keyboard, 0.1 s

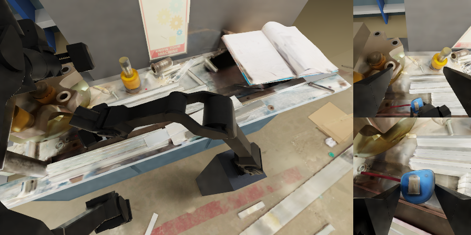R -275 538 253, -49 79 38, 79 21 58, 54. L -316 292 328, -25 65 72, 94 0 33, 86. Camera 597, 0 87 49, 100 0 0

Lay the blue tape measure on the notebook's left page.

R> d24 r9 w10 e1 j1 x41
